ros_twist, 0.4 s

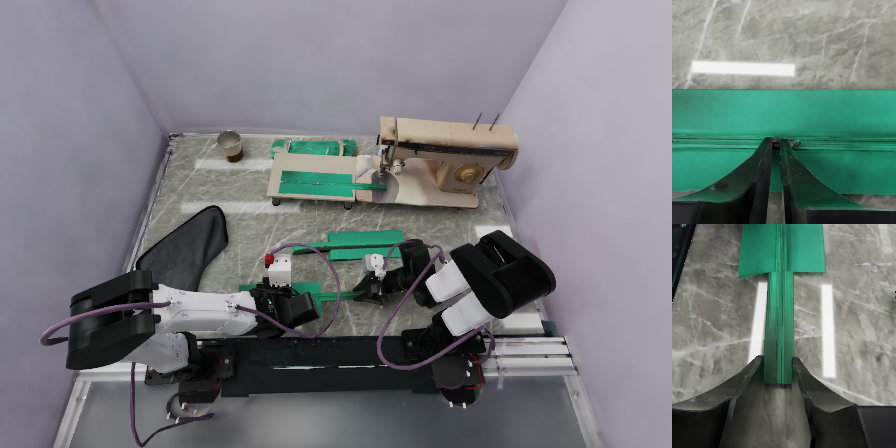R 143 -107 21, 2 95 -31, 100 -3 -2, 24. L 148 102 30, 74 5 -67, -3 -99 -10, 10. Camera -134 -8 861, 51 -7 -86, -9 -100 2

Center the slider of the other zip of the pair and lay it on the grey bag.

right_twist: {linear: {x: -0.003, y: 0.003, z: 0.001}, angular: {x: -0.01, y: -0.01, z: 0.01}}
right_gripper: {position: 0.060}
left_twist: {linear: {x: 0.001, y: 0.000, z: 0.000}, angular: {x: 0.00, y: 0.00, z: 0.00}}
left_gripper: {position: 0.000}
